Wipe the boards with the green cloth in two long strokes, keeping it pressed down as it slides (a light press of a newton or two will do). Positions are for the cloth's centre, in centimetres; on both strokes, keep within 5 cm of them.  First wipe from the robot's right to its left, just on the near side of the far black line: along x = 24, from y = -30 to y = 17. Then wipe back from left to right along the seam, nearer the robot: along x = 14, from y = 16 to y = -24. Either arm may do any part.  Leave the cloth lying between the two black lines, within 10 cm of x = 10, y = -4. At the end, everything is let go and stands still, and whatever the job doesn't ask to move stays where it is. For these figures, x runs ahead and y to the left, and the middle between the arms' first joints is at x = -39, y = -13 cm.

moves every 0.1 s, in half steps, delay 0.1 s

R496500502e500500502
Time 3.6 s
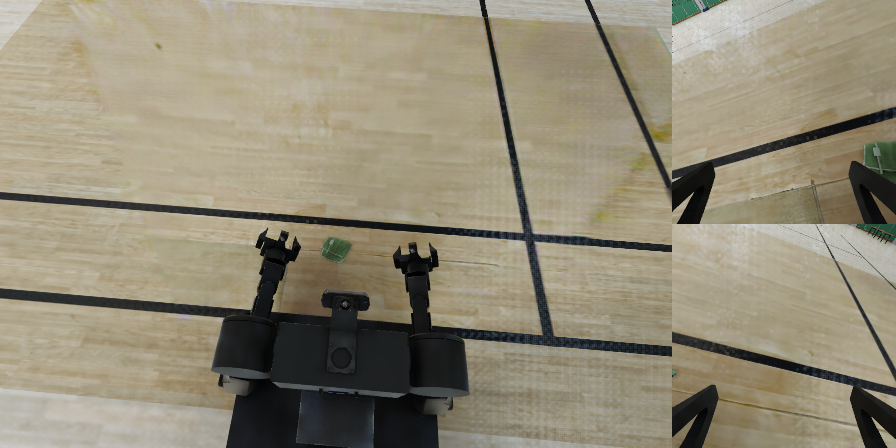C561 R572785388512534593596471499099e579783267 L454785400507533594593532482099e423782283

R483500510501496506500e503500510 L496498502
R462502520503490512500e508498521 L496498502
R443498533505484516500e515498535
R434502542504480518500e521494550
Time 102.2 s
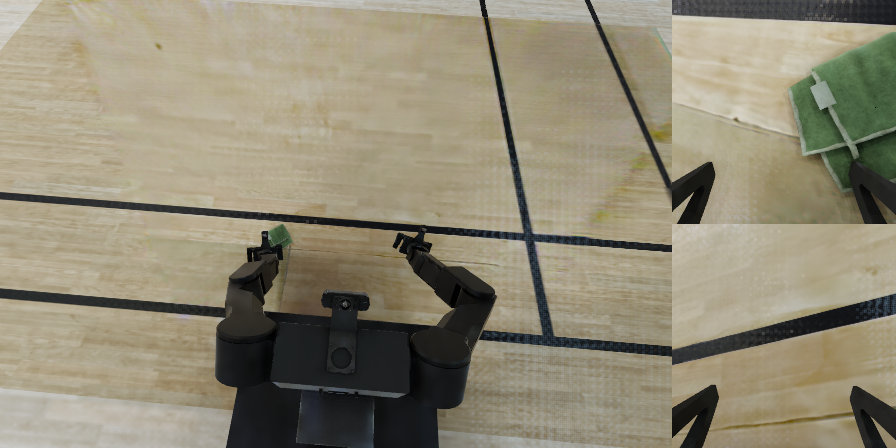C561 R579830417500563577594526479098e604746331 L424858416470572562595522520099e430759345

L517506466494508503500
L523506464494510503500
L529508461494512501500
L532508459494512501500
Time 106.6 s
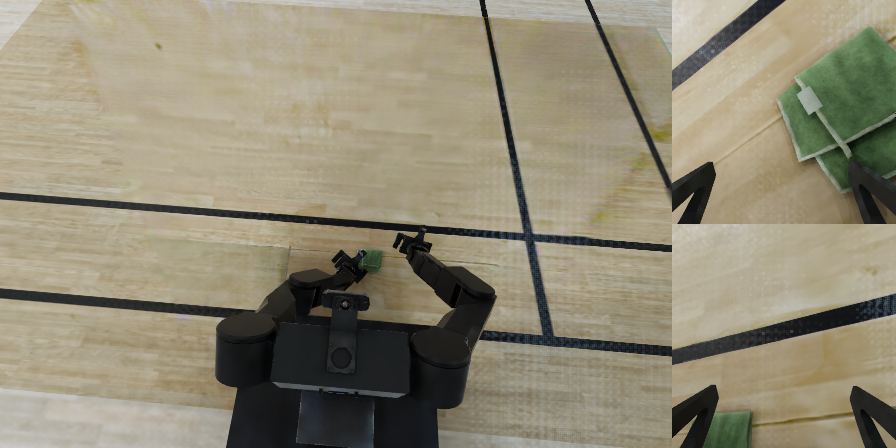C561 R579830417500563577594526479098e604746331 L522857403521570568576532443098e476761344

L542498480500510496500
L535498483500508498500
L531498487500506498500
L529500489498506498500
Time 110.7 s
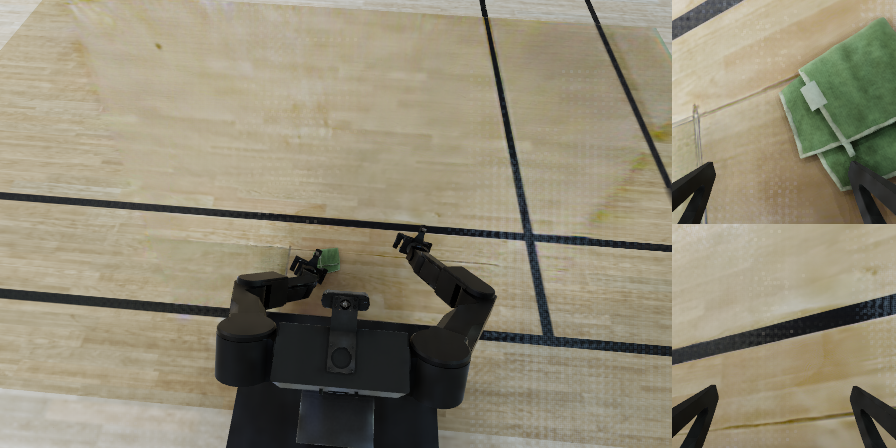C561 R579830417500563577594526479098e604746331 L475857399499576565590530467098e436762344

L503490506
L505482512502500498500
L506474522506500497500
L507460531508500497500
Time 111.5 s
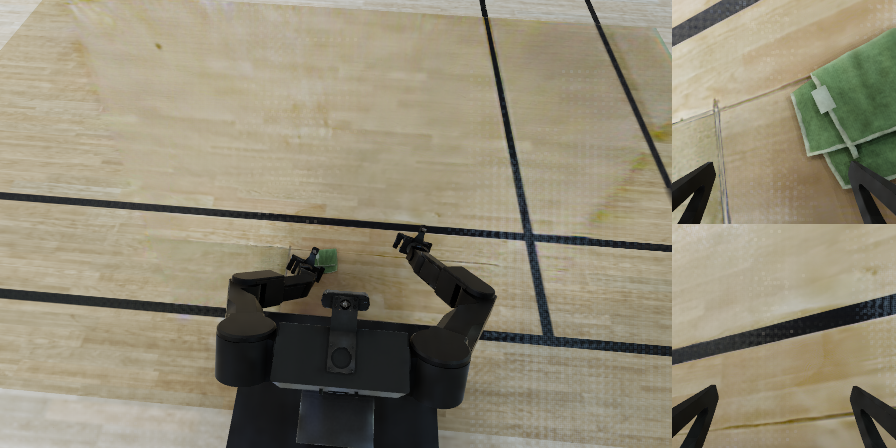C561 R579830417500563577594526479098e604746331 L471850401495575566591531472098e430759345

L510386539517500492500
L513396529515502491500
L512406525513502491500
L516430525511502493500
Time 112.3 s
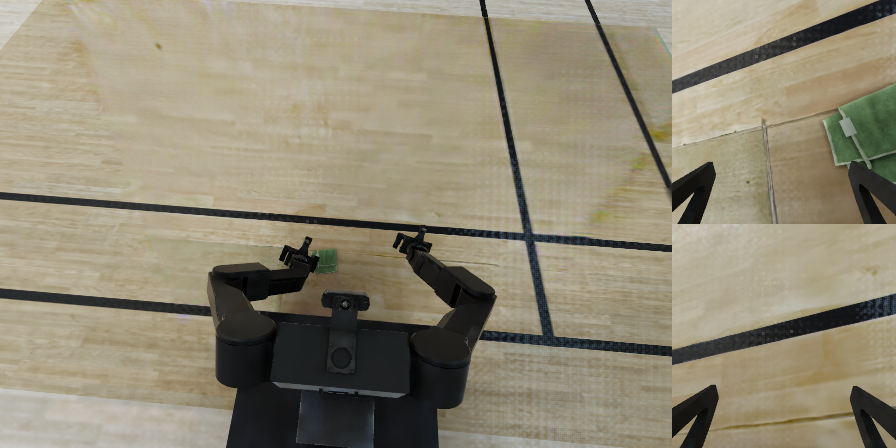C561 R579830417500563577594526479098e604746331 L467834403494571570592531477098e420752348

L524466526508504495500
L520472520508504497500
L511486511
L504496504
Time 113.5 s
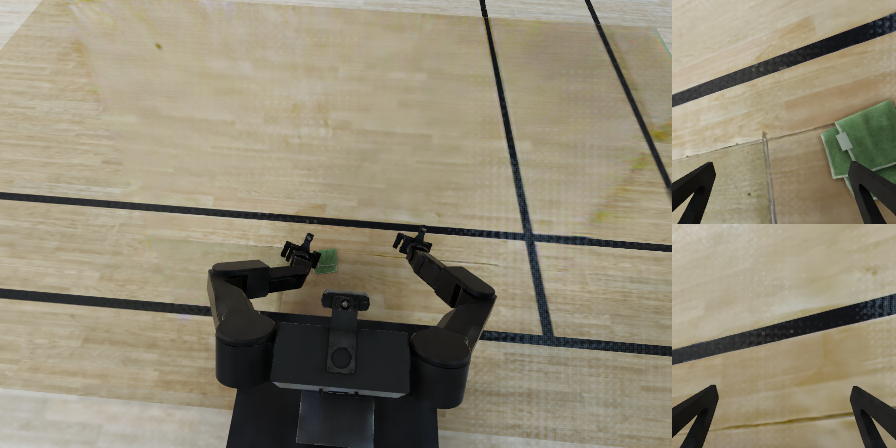C561 R579830417500563577594526479098e604746331 L469830406496569573592531476098e420751349

hold
hold
hold
hold
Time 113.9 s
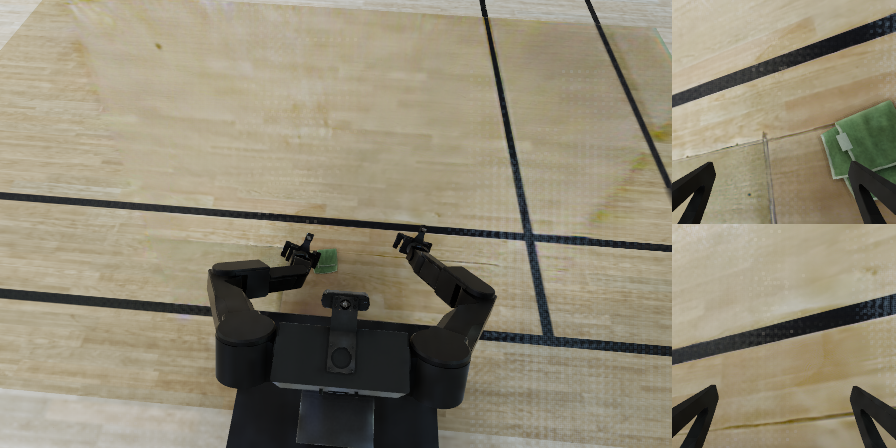C561 R579830417500563577594526479098e604746331 L469830406496569573592531476098e420751349

done
